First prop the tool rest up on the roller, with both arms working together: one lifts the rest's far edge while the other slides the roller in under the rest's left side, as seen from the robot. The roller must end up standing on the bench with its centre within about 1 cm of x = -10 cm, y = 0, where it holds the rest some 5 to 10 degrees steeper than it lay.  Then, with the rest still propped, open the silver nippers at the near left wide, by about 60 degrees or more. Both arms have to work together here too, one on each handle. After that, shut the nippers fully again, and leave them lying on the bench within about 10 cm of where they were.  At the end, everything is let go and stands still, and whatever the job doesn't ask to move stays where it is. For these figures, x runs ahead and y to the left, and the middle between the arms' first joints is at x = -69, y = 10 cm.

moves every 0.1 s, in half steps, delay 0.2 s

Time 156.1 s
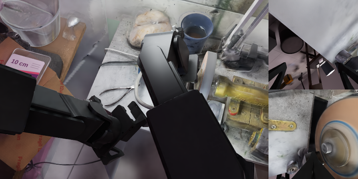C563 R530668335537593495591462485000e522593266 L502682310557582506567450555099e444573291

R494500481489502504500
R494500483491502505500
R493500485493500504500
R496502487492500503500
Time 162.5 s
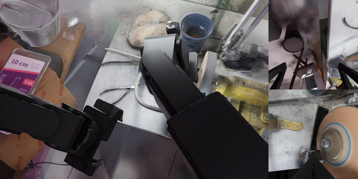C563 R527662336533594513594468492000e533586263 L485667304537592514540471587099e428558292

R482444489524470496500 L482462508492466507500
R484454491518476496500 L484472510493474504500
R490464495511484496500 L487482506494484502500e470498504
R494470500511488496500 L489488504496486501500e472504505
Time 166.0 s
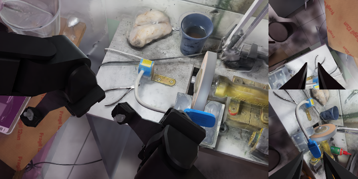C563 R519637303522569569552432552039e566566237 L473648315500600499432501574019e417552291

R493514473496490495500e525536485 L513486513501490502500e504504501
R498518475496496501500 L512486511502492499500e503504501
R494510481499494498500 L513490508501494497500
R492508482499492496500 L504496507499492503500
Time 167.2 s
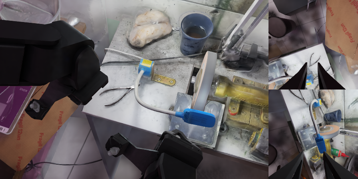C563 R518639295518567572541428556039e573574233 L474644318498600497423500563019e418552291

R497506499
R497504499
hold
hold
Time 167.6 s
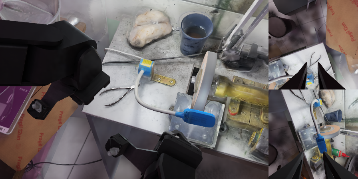C563 R518640295518567572541429557039e573574233 L474644318498600497423500563019e419552291

hold
R496502501500498500500e500502500
R491504505501492497500e497504503
R480506509502484493500e494508508
R470510512503480489500e491512516
R460512518503474484500e484518522
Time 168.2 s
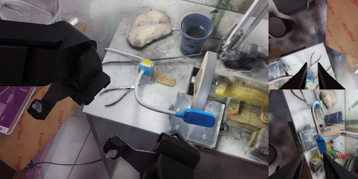C563 R516640295516567572538428558039e573575233 L475644318498600497423500564019e419552291

R448518520504466480500e480522528
R444520521506462479500e478526529
R443528519506460475500e477528531
R441532518507458470500e473532532
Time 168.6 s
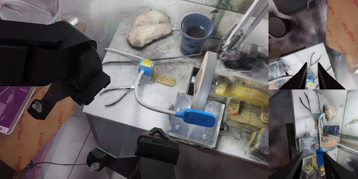C563 R508643297509563577514423562039e570579237 L475644318498600497423500564019e419552291

R440538516504458467500e469536534
R442540515505458465500e467540534
R447542518506458462500e467540532
R455546517506462460500e464542531
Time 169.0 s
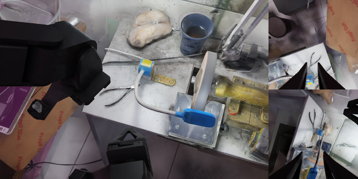C563 R497649300498559581476421557039e566585243 L475644318498600497423500564019e419552291

R460546518507466458500e462546532
R465546520508468455500e460546530
R469544521506472456500e458548527
R478540522506478454500e460546524
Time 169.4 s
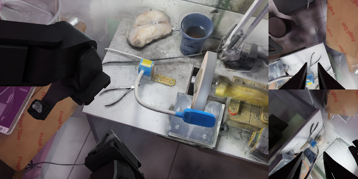C563 R488659303492555583434435537039e558595249 L475644318498600497423500564019e419552291

R485534524508482455500e459546522
R487530525509486457500e458544520
R493526523507490460500e461542515
R498518524506494462500e463540515
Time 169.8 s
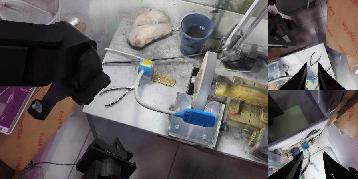C563 R485665306497552585413457523039e552603253 L475644318498600497423500564019e419552291

R501512521507498464500e464536512
R500506519506500468500e465532510
R499506515506502473500e467528509
R501502515505504477500e473524507
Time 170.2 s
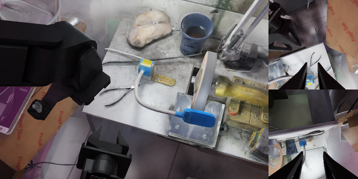C563 R486668310508546588403483518039e545610255 L475644318498600497423500564019e419552291

R502500512504504482500e477520506
R501500508502502487500e484514503
R500500506501502491500e489508504
Re492504503
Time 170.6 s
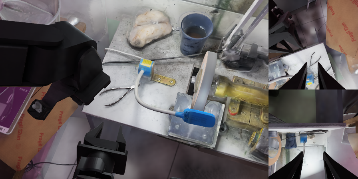C563 R487668313516541590402498519039e541615256 L475644318498600497423500564019e419552291

R496502501
R496502499
R496502499
R496502501
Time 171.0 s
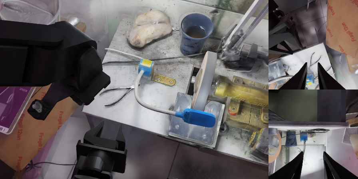C563 R488667313518539590402500520039e540616256 L475644318498600497423500564019e419552291

hold
hold
hold
hold
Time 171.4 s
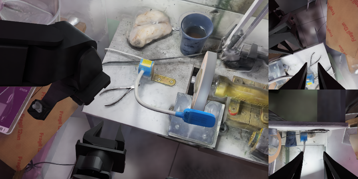C563 R487667313518539590402500520039e539616257 L475644318498600497423500564019e419552291

hold
R500508525502510499500
R501514552504522499500
R498518568506528500500
R503520571506530498500
R512518568505530496500e433502520
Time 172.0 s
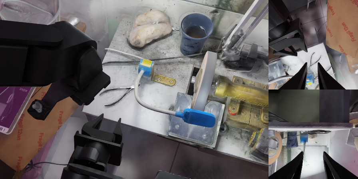C563 R486669319526539589404500528039e534618258 L475644318498600497423500564019e419552291

R514514561505526496500e437494519
R514508548505520496500
R515510537507514496500
R513516527503510497500
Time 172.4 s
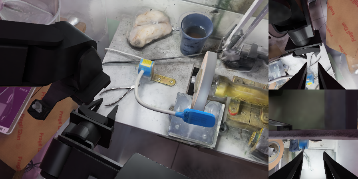C563 R485673330540537584410499544039e521620261 L475644318498600497423500564019e419552291

R510514518501508496500
R507514508503504495500
R503518503
R504520501e492498503
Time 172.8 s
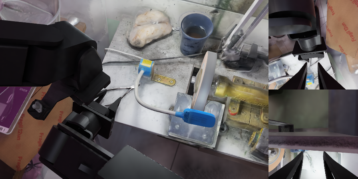C563 R487675335546535582413498550039e515620262 L475644318498600497423500564019e419552291

R504516501e492496503
R503510503
R502506506
R504502505
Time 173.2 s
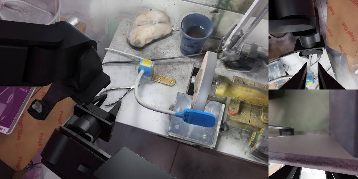C563 R487679335546536581413499550039e514621262 L475644318498600497423500564019e419552291

R506500504
R505500503
R505500503
R505500503
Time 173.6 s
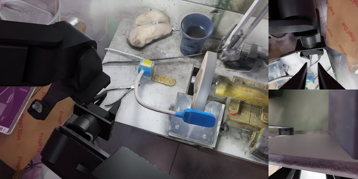C563 R487679336546535582413499550039e513621263 L475644318498600497423500564019e419552291

R505500503
R507500502
R507500502
R506500500
R506500500
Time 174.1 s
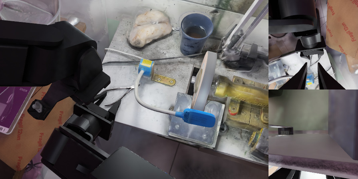C563 R487679336546534582413499549039e513621263 L475644318498600497423500564019e419552291

R506500500
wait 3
R500500500500500500460
R500500500500500500460
R500502500501500502475
R498502501499498503495
hold
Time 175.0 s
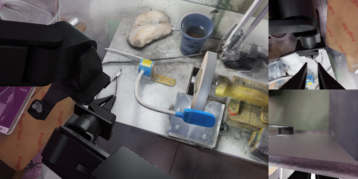C563 R487679336547533582413499550004e513620263 L475644318498600497423500564019e419552291

hold
R501496489
R501490483500496500497
R496496470500490500497 L503528508496496501500
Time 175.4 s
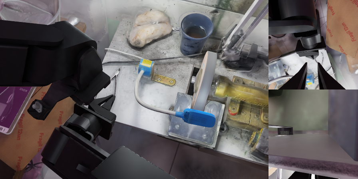C563 R487679336546534582413499549004e513620263 L475644318498600497423500564019e419552291

R492500458499486503497 L508556516494490502500
R490506463497488505497 L504556513495490504500
R489506461497488503497 L506556513495490504500
R489500460499488503497 L507552521497488503500
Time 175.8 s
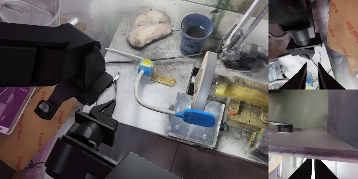C563 R487678331542532585410501544003e519621261 L476651319497600494421501561019e421557293

R490502463497490503497 L504548524499488503500
R492508465495490504497e522494497 L498550513497492505500
R491504467497490503497e518490498 L498538513499494503500
R494498470499488498497 L502534512
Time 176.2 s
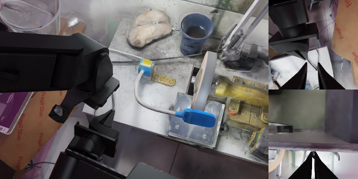C563 R486679325536533587408500538003e524623259 L477660322496599491417502556019e426565295

R499498477498492501497 L498530507499496503500
R498498488 L497524505
R498496494 L497520505
R499496498 L497518503
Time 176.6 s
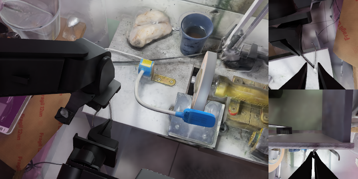C563 R485679320531534589406500533003e527622259 L478666323495599490415501553019e429570296

L495520504e514506497
Re498484507 L496520501e516504497
Re496482508 L495516504
R503496501 L497510505
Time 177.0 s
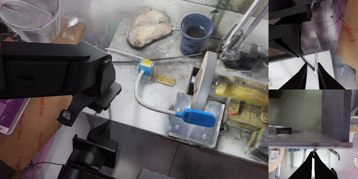C563 R485679319531534589405500533003e527622259 L478670323495599489415501552019e430572296

L497508503
L496506501
L496504501
L496504501
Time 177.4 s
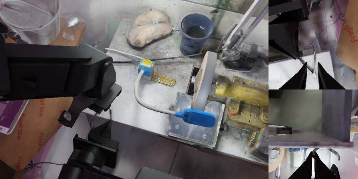C563 R486679319530534589405500532003e527620260 L478671324495599490415501552019e431573295

L496504501
hold
hold
hold
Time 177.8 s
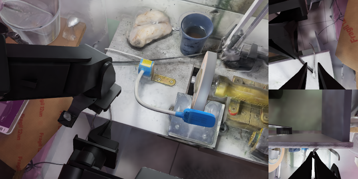C563 R485679319530535589405500532003e527620260 L477671324494599490415501552019e432573295

hold
L499512503
L499524504498500501500
L499520503
L497518505
L498512507501500502500
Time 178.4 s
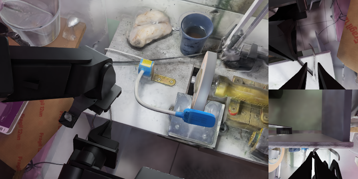C563 R486679319530534589405500532003e527620260 L477674324495599489415501552019e432575296

L498514507
L498516501
L499514503
L499510503e513502496
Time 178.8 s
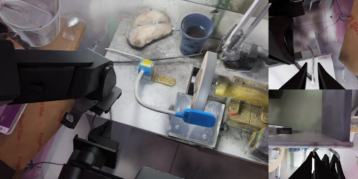C563 R486679319530534589405500532003e527620260 L477677325494599489415501552019e434578296

L499510503e513502496
L499510503
L500504506
L497502505
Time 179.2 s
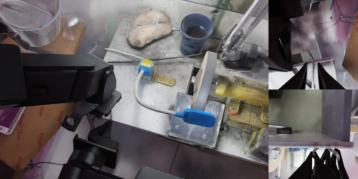C563 R486679319530534589405500532003e527620260 L477680324493599488415501552019e435579295

hold
hold
hold
L498500501500500500480
L498500501500498500480
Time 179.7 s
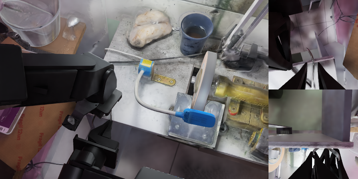C563 R486679319530534589405500532003e527620260 L477681325494599489415501552019e436580295

L498500501500498500492
hold
hold
hold
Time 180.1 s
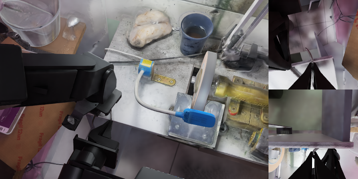C563 R486679319530534589405500532003e528620260 L477681325493599489414500552003e436580295

hold
L500498500
R498496501 L500494500
R498492501 L500490500
R508492499500490500497 L499490498500512500497
R518494496502478499497 L499490498500522500497
R525494494503472497497 L501492496499526498497
R523494492501472497497 L498494494498526501497
R521492493501472497497 L497494492498526501497
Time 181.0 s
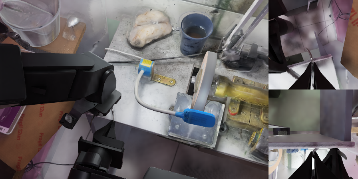C563 R489679319521535591402500522003e532614260 L477681325493599489421501561003e435579295

R521492493502472499497 L499494492500526500497
R521494493502472499497 L500494494500526500497
R521494495499472498497 L499494492498528501497
R520496496499472498497e548486480 L500494494498528501497
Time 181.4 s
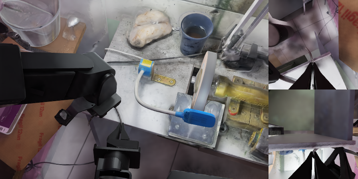C563 R493679318505535594400501505003e539607259 L477681325491599490431501572003e435579295

R520496497501474497497e552496474 L501494496499526498497
R514496497501490504497 L503494497499514498497
R512500498500490500497 L502492499500512500497
R513500500500484500497e533504478 L502492499500516500497
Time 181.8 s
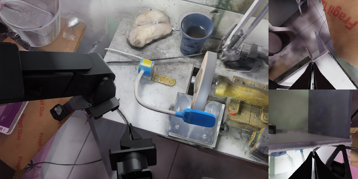C563 R497679317488535593401502487003e547603256 L476680325490599492444501583003e435578295

R518496504502482499497e542504473 L505492503501516497497
R518498502501488504497 L507492502501518497497
R516496505503486501497 L505492503500518500497
R518500504501484497497 L508490504500516500497
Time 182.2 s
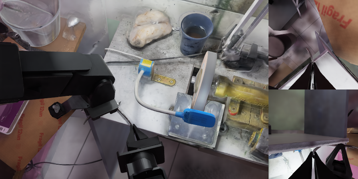C563 R499679316478536591403501476003e552602253 L476681324489599492453502588003e436578295

R516498509503492497497e525508481 L506492506502510499497
R510496509e520518483 L508492506
R506500504 L507492502
R505502503 L508492499
